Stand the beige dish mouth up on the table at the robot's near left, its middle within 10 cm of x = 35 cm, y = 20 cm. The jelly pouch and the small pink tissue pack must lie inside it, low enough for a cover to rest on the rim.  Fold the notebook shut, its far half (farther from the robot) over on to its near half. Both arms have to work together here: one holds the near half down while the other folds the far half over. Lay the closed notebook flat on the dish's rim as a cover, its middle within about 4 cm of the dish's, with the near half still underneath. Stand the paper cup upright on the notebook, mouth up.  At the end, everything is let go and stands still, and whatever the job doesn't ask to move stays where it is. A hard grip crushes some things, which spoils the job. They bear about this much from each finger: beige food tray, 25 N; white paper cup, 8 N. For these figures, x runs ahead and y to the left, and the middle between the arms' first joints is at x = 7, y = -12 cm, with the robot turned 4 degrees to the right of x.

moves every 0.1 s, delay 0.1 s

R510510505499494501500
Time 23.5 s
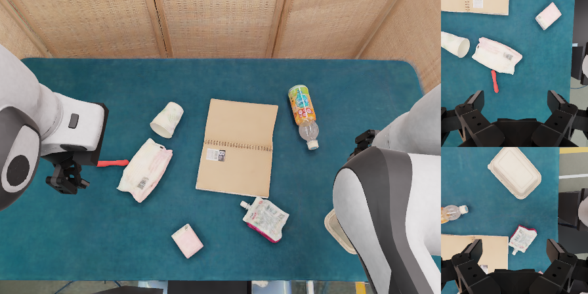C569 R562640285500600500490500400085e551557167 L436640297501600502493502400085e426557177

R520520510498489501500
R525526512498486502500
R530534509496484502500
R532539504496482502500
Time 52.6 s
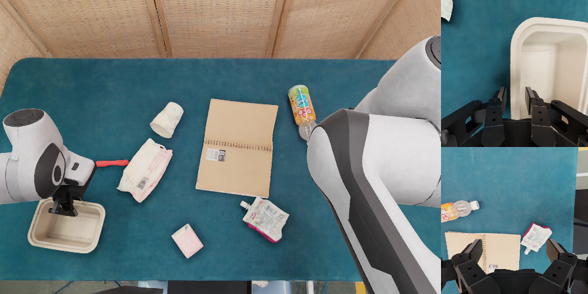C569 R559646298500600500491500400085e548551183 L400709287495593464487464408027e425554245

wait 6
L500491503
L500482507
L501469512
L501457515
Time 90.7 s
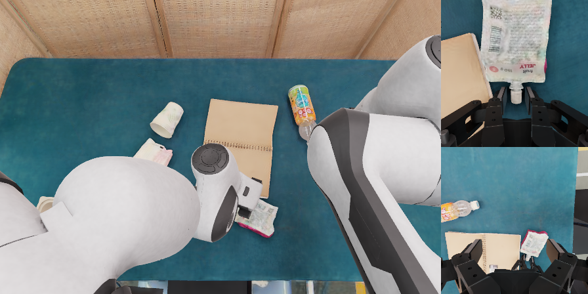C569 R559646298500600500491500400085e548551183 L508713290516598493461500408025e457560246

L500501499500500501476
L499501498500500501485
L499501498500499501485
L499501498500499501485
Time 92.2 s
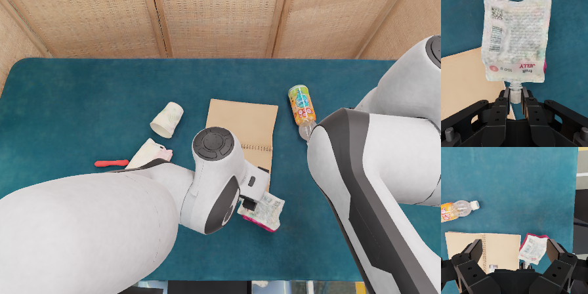C569 R559646298500600500491500400085e548551183 L510697293517598495459502409015e449553235

L493489488498498501490
L494491489498498501490
L496490490498498501490
L497490492
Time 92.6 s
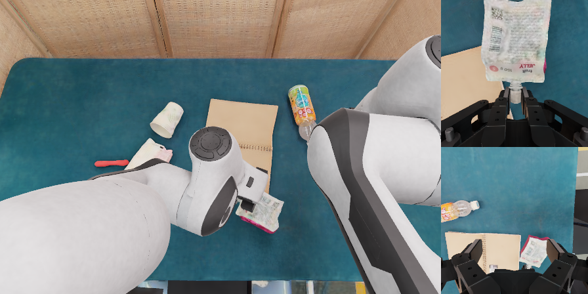C569 R559646298500600500491500400085e548551183 L509696291516598494459501409015e447552233

L498491495
L499494497
L499498499
hold
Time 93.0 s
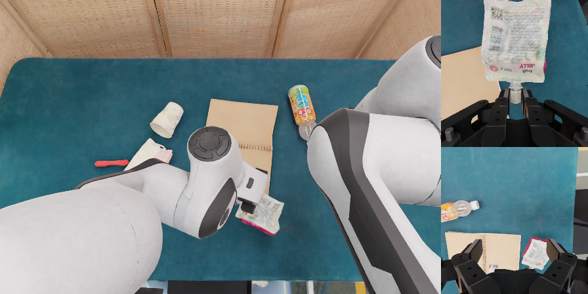C569 R559646298500600500491500400085e548551183 L508693289516598493461500408015e445551230

L500502501
L500502501
L501502501
L501502501
L494486501
L487470500500499500490
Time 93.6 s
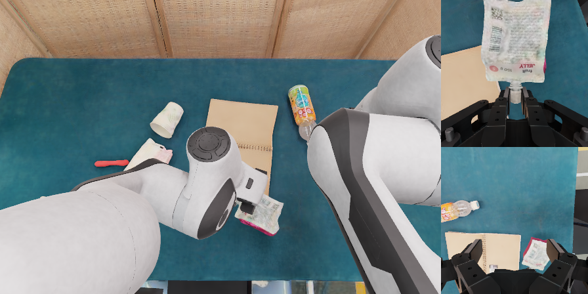C569 R559646298500600500491500400085e548551183 L508693289516598493461500408015e444551229

L473468499500498500490
L461471497501496499490
L452479495501496499490
L447486496501496500490
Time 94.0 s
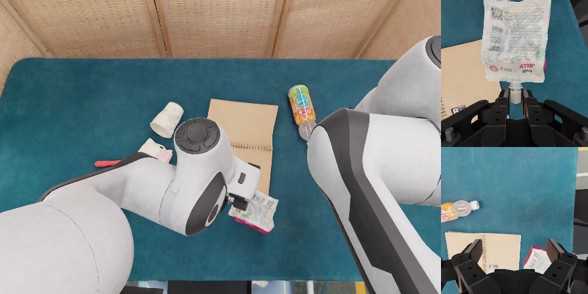C569 R559646298500600500491500400085e548551183 L502686289516598493463499407015e439549223

L446489500501498500490
L447490504501498499490
L462491504
L463492508502500499490
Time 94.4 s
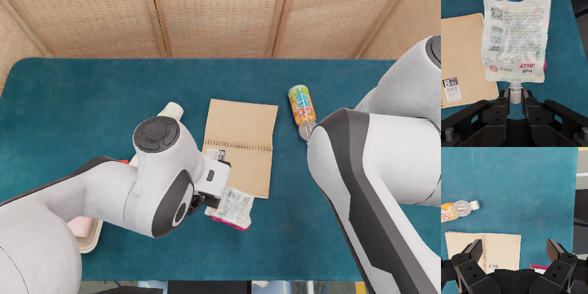C569 R559646298500600500491500400085e548551183 L487684290516599493469498405015e432548216

L463492512502500499490
L458492517501499499490
L465494514
L462494514
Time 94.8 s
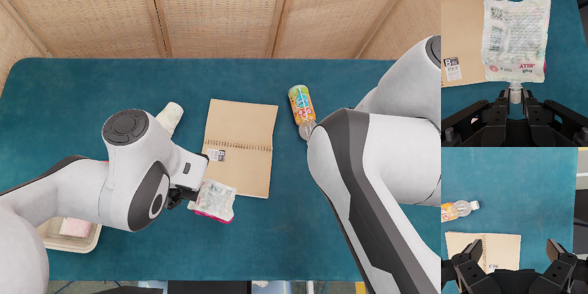C569 R559646298500600500491500400085e548551183 L474682294516599494473499404015e428548212

L460495512501500499490
L455495513
L464495510
L462495509501500499490
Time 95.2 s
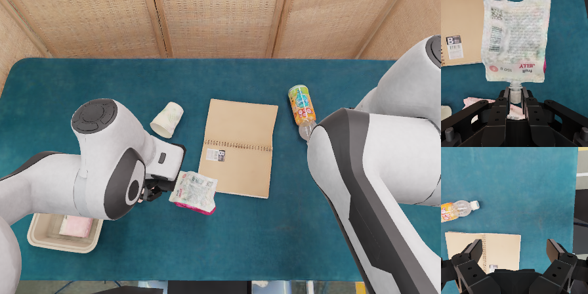C569 R559646298500600500491500400085e548551183 L464682297516599494475499403015e427548212

L460496508
L455496508502500499490
L463496506
L461497503501500499490
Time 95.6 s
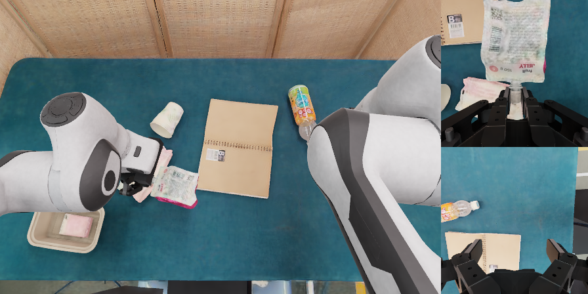C569 R559646298500600500491500400085e548551183 L453681300516599495478499402015e425548211

L460497501
L454498500501500499490
L462498500
L461498499
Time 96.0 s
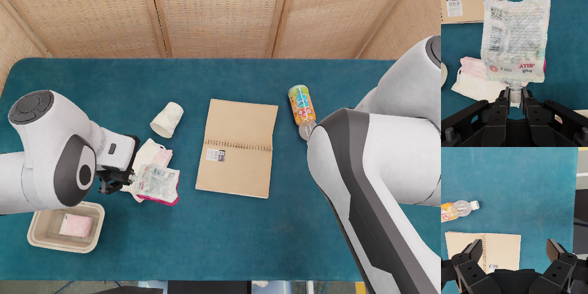C569 R559646298500600500491500400085e548551183 L441681301516599495481498402015e424548210

L460498498502501499490
L455498497502500499490
L463498497
L462498495
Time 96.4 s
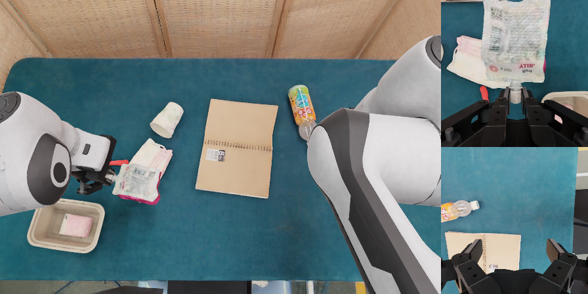C569 R559646298500600500491500400085e548551183 L429682301516599496483499401015e423549209

L460499493501501499490
L455499491501500499490
L463499493
L462499492
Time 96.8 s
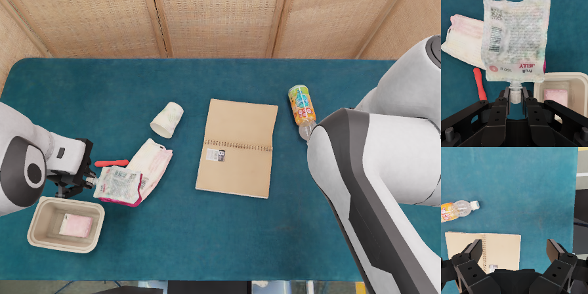C569 R559646298500600500491500400085e548551183 L417682299517599496486499401015e422549208

L461499490501501500490
L456499488501500500490
L464499491
L465499486
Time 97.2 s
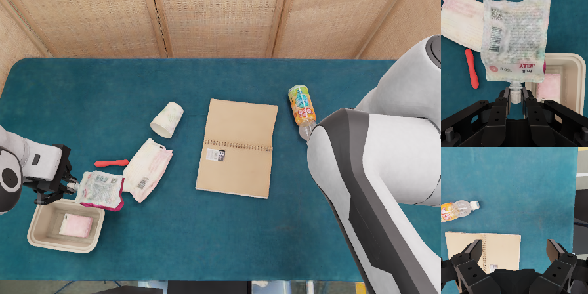C569 R559646298500600500491500400085e548551183 L406683295516599497488499401015e421549207

L465500480502501499490
L462501475502500499490
L472500479
L475501475502500499490
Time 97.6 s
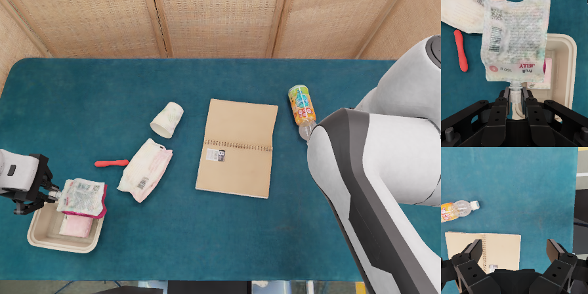C569 R559646298500600500491500400085e548551183 L396684290516599497491498400015e420549205

L477503471
L476504469502500499490
L478511471
L482518476
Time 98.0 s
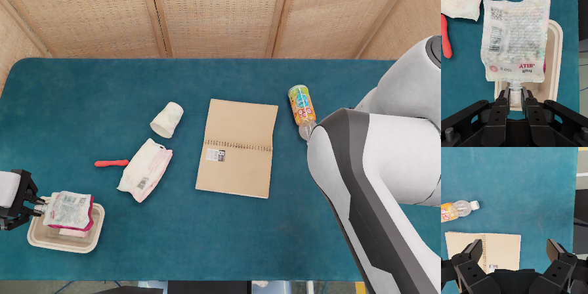C569 R559646298500600500491500400085e548551183 L388686282517598497494498400015e420549203

L488523485503502500490
L490526492503502501490
L492531497502502502490
L493532501501502502490
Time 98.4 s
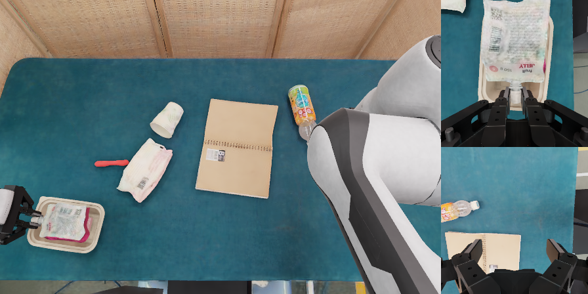C569 R559646298500600500491500400085e548551183 L386691276518598498494499400015e419549204

L494528503
L494526504
L493523504
L492520504
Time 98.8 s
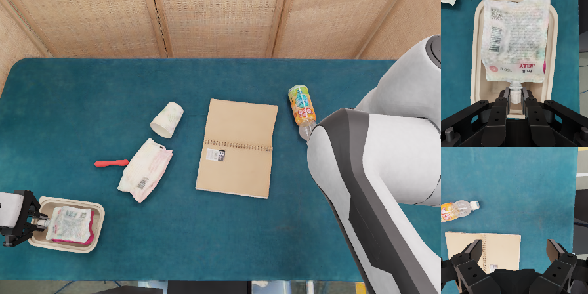C569 R559646298500600500491500400085e548551183 L386698276518598497494499400015e417549212

L491518503
L490515503
L490514503
L490514504502502502490
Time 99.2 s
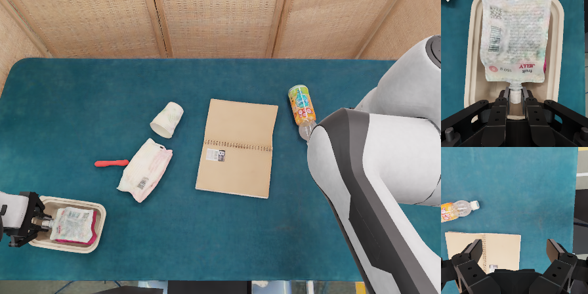C569 R559646298500600500491500400085e548551183 L387702276519598498494499400015e417549219

L490515504502502502490
L489512503501502502490
L489510502500502503490
L490507502500502503490
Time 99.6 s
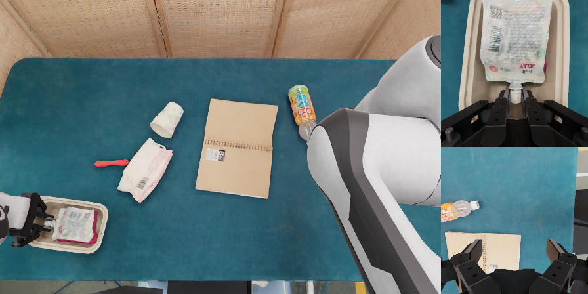C569 R559646298500600500491500400085e548551183 L387704276520598499494500400015e417550223

L491506502501502503490
L492505502
L492505502
L493505501
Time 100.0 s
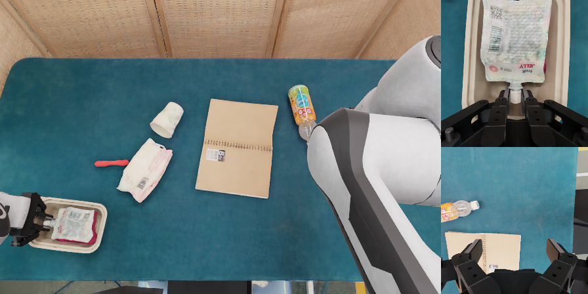C569 R559646298500600500491500400085e548551183 L386705276518598499493500400015e417550225

L495503501
L497501501
L498500502
L499499501
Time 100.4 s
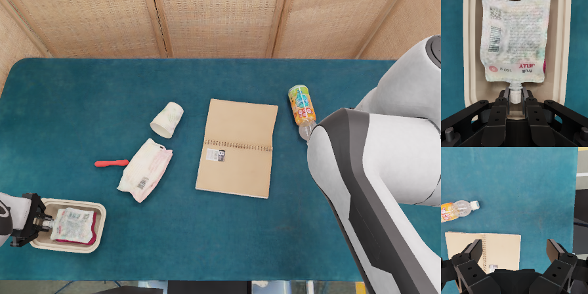C569 R559646298500600500491500400085e548551183 L384706276517599499492500400015e417550227

hold
hold
hold
R493505513500501504469 L500499500500500499514
R487510525499501508469 L500499500500500499512
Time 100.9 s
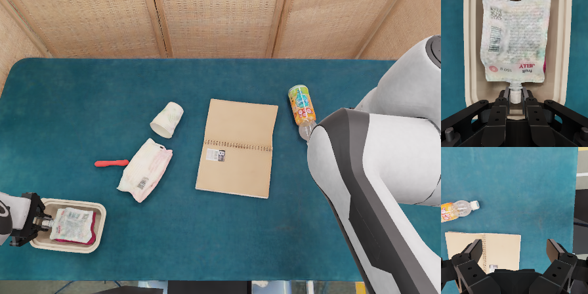C569 R559646298500600500491500400083e548551184 L384706276517599499492500400015e417550228

R483515538499501511472 L500499500500500499512
R481520548499501512481 L501500500500499499505
R481523553498500513490
R481525554498499513500
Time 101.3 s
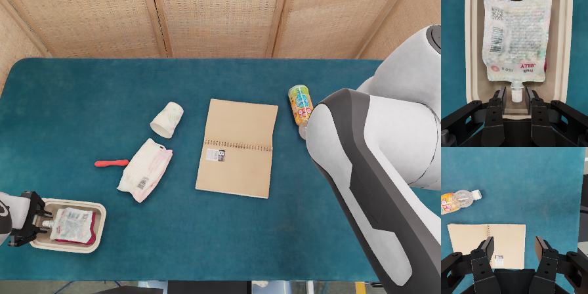C569 R554648305490599499487498401054e550549192 L384706277517599499492500400027e417550228

R482525555498499513500 L501492499
R482526555499499513500 L501484499
R482526554499499513500 L501476499
R483527553499499512500 L502466500
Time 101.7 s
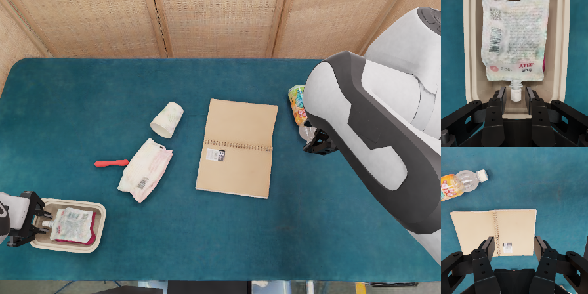C569 R547655317477597497486494401054e553548209 L383705276516599498491499400027e417550225

R483528553500499512500 L504459501
R483529553500499512500 L505455501
R484531552500499512500 L511460510501498499473
R484533552500499511500 L517466518501498498473
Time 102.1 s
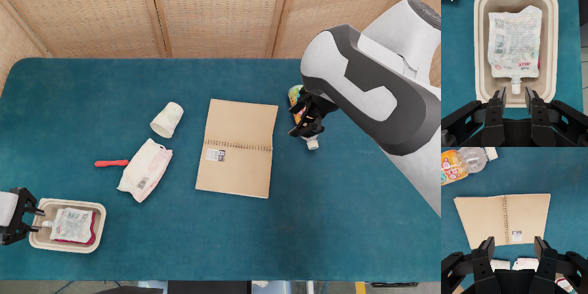C569 R541661329464593496485490402054e555551224 L383696277518598498491500400026e417549213

R485534551500499511500 L522473524500498498476
R484535551500500511500 L527481528498499497486
R484536550500500511500 L532487532498498495500
R484536550500499511500 L535490535498498494500
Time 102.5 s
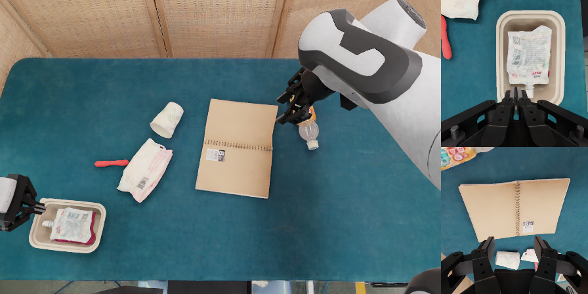C569 R536670342452588495484486402054e557557241 L390688286522598500490502401001e419549207

R483537549501499511500 L538493531497498495500
R483537548500499511500 L540496526496498495500
R483537547500499511500 L542497522496498495499
R486537543500499511500 L545497517496498495499
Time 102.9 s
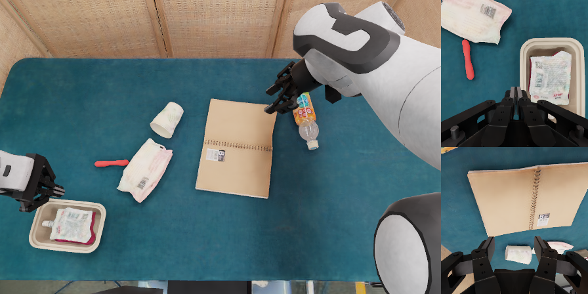C569 R531678352445583496484485402054e559564252 L401686294527596500489503401002e419549210

R488537539500499511500 L546497513496498495499
R490537535500499511500 L548497511496498495499
R494528527500498508500 L534498507496498496499
R497528519501498506500 L535498504496498496499
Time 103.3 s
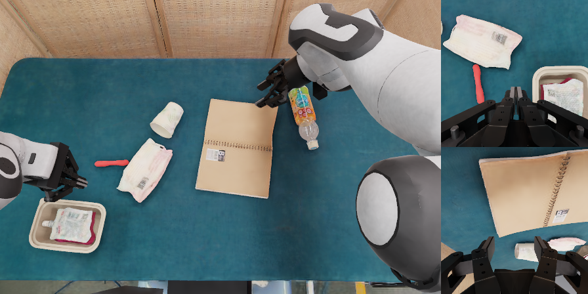C569 R527687361438578496484482403054e561574263 L414685298532595499489502401002e419549212

R498530514501498504500 L538498503497498496499
R499534510501498503500 L545498503497498495499
R499528509501498502500 L536499501497498497499
R500521509502498502500 L538500499497498496499
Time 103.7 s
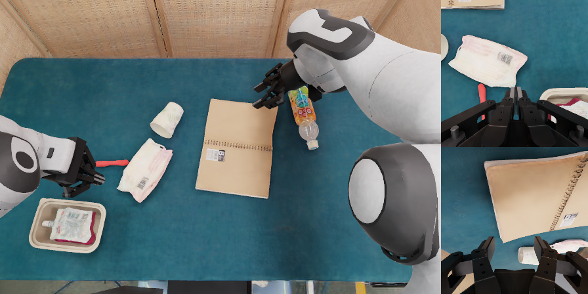C569 R526694364435576495485481403054e562579268 L425684300537593498488502401002e420549213

R501513509503499501500 L540501498497498496499
R501508509503499501500 L546501498496498495499
R502506508503499501500 L536502497497498496499
R502507508 L537503498497498496499
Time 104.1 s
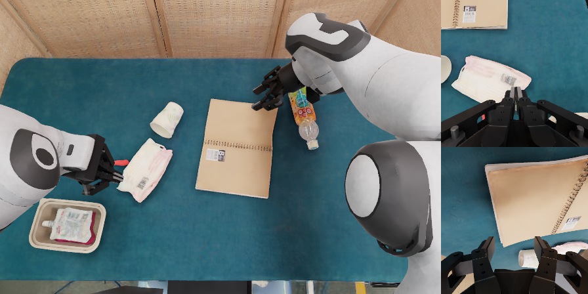C569 R526697364435576494486480403054e562582269 L437683301542591497487502401002e421549215

R502507506 L539504499497498496499
R501507505 L545505500497499495499
R501505503 L535505500498499497499
R500502502 L535506501498500497499
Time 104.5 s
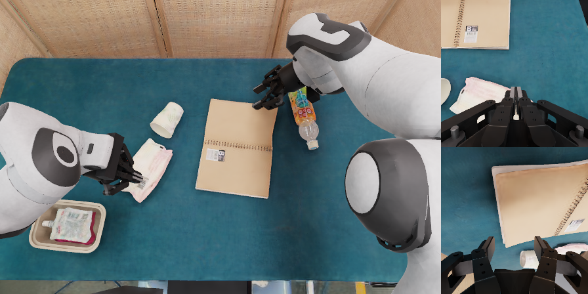C569 R526698366434575495487482402054e563583270 L450683301547588495488501401002e422548217

L536507504499500497499
R499498500 L541507506499500496499
R500498499 L531508505
L531509507500500498499
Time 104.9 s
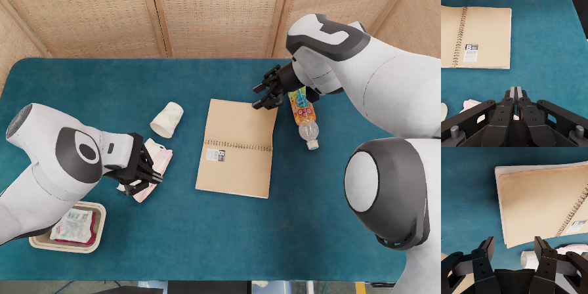C569 R526699366434575495487483402054e563584271 L462684301553585493488500401002e424549220

R501499498 L534510509500500497499
R501499498 L540510511500501496499
R501499498 L530510509
R501499498 L530512511499501498499
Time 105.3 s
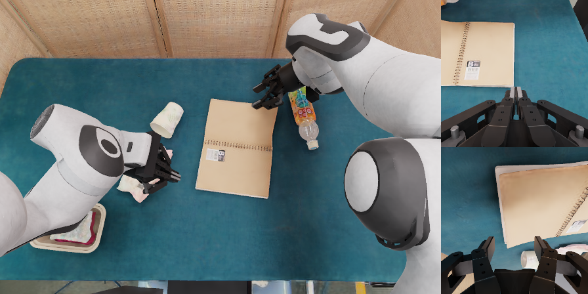C569 R526699366434575495487483402054e563584271 L473685302557582493488500401002e429549225

R500499498 L529512513499501498499
R500499498 L530512513500501497499
R500499498 L527511511499501497499
R500499498 L520515508
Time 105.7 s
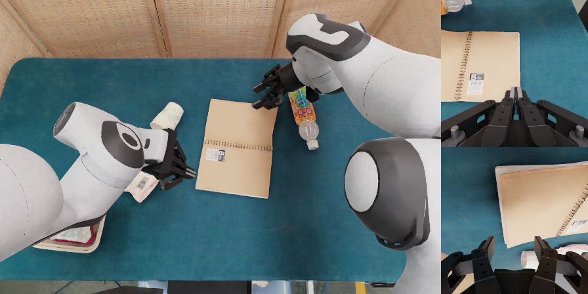C569 R526699366434575495487483402054e563584271 L482687305560580493487501401002e434550231

R500499498 L513517505
R500499498 L508517503
R500499498 L506515502
R500499498 L505513502
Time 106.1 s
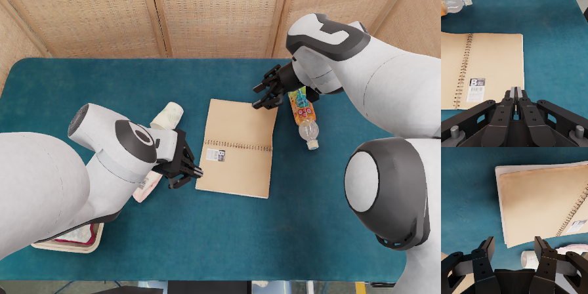C569 R526699366434575495487483402054e563584271 L485692306561579493487500401002e438552237

L506511502
L506511502
L506511502
L505508501
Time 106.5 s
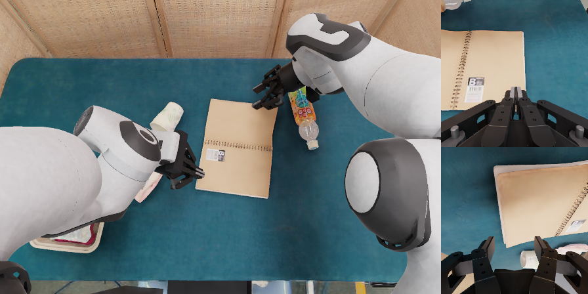C569 R526698366434575495487483402054e563583270 L486695307561579492487500401002e441553239

L504506501
L503503501
L503502500
L503501500
